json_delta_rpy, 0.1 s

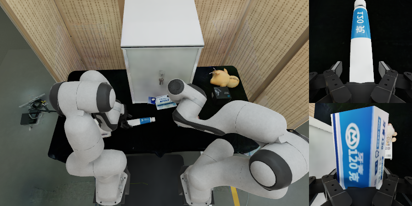R 385 -142 262, 38 -17 -91, -92 -17 -35, 69. L 355 164 25, 7 -56 -83, -99 -13 0, 70. Camera -194 2 1182, 52 0 -86, 1 -100 1

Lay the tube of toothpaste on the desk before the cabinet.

{"right": {"position": {"x": -1.5, "y": 1.9, "z": 13.1}}, "left": {"position": {"x": 1.0, "y": -0.2, "z": -0.7}, "rotation": {"roll": 0.0, "pitch": -0.2, "yaw": 0.1}, "grip": 0.83}}
